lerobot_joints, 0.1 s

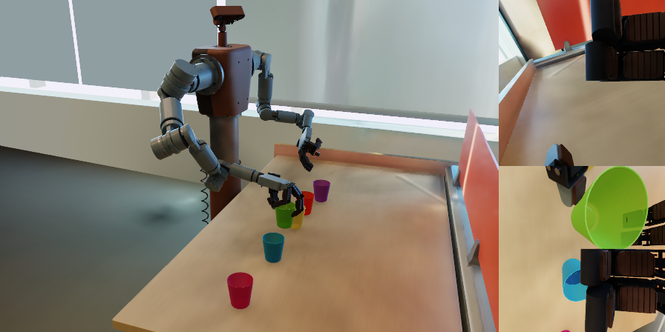R joints 143 -40 -34 94 -52 -76 -54, 434 -403 132, -6 -13 -99, -91 41 0, 65, tips -69 -65 113, -90 -144 119, -65 -153 116, -14 -82 62, 6 -92 53. L joints -81 -73 -124 77 -77 -107 -1, 362 368 87, 83 32 -46, 31 -95 -11, 146, tips -81 47 121, -118 210 87, -92 222 82, -12 83 61, 8 92 53. Torso joints 217. Base. Head -31 54. Camera 894 -1812 842, -37 87 -34, 92 39 0
{"right_j1.pos": 143.1, "right_j2.pos": -40.2, "right_j3.pos": -34.0, "right_j4.pos": 94.2, "right_j5.pos": -51.6, "right_j6.pos": -76.3, "right_j7.pos": -53.9, "right_grip.pos": 45, "right_thumb_x.pos": -68.6, "right_thumb_y.pos": -65.0, "right_thumb_z.pos": 112.7, "right_index_x.pos": -90.0, "right_index_y.pos": -144.3, "right_index_z.pos": 118.9, "right_middle_x.pos": -64.9, "right_middle_y.pos": -152.5, "right_middle_z.pos": 116.0, "right_ring_x.pos": -14.1, "right_ring_y.pos": -81.6, "right_ring_z.pos": 61.7, "right_little_x.pos": 5.5, "right_little_y.pos": -91.8, "right_little_z.pos": 52.8, "left_j1.pos": -81.2, "left_j2.pos": -73.4, "left_j3.pos": -124.3, "left_j4.pos": 77.1, "left_j5.pos": -76.9, "left_j6.pos": -107.4, "left_j7.pos": -0.9, "left_grip.pos": 99, "left_thumb_x.pos": -81.3, "left_thumb_y.pos": 47.5, "left_thumb_z.pos": 120.7, "left_index_x.pos": -117.8, "left_index_y.pos": 210.0, "left_index_z.pos": 87.1, "left_middle_x.pos": -92.2, "left_middle_y.pos": 222.0, "left_middle_z.pos": 82.5, "left_ring_x.pos": -12.1, "left_ring_y.pos": 82.5, "left_ring_z.pos": 61.1, "left_little_x.pos": 8.3, "left_little_y.pos": 91.8, "left_little_z.pos": 52.8, "t1.pos": 217.0, "forward.pos": 0.0, "left.pos": 0.0, "turn_left.pos": 0.0, "pan.pos": -31.2, "tilt.pos": 54.4}

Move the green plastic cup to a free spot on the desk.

{"right_j1.pos": 142.2, "right_j2.pos": -41.6, "right_j3.pos": -34.7, "right_j4.pos": 91.3, "right_j5.pos": -51.8, "right_j6.pos": -76.4, "right_j7.pos": -51.9, "right_grip.pos": 25, "right_thumb_x.pos": -69.1, "right_thumb_y.pos": -65.1, "right_thumb_z.pos": 112.8, "right_index_x.pos": -90.3, "right_index_y.pos": -144.8, "right_index_z.pos": 118.9, "right_middle_x.pos": -65.0, "right_middle_y.pos": -152.9, "right_middle_z.pos": 116.1, "right_ring_x.pos": -14.1, "right_ring_y.pos": -81.6, "right_ring_z.pos": 61.7, "right_little_x.pos": 5.5, "right_little_y.pos": -91.8, "right_little_z.pos": 52.8, "left_j1.pos": -81.2, "left_j2.pos": -73.4, "left_j3.pos": -124.3, "left_j4.pos": 77.1, "left_j5.pos": -76.9, "left_j6.pos": -107.4, "left_j7.pos": -0.9, "left_grip.pos": 99, "left_thumb_x.pos": -80.6, "left_thumb_y.pos": 47.0, "left_thumb_z.pos": 120.7, "left_index_x.pos": -118.0, "left_index_y.pos": 210.4, "left_index_z.pos": 86.7, "left_middle_x.pos": -92.4, "left_middle_y.pos": 222.4, "left_middle_z.pos": 82.1, "left_ring_x.pos": -12.1, "left_ring_y.pos": 82.5, "left_ring_z.pos": 61.0, "left_little_x.pos": 8.3, "left_little_y.pos": 91.8, "left_little_z.pos": 52.8, "t1.pos": 217.0, "forward.pos": 0.0, "left.pos": 0.0, "turn_left.pos": 0.0, "pan.pos": -31.1, "tilt.pos": 54.3}
